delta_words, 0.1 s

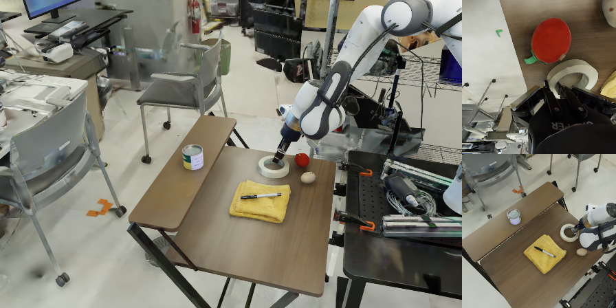R 175 861 1266, -32 94 11, -33 0 -94, 21. Camera 882, 0 55 83, 100 0 0

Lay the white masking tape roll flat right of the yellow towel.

R right 2 up 2 near 1 tipaway 0 close 17
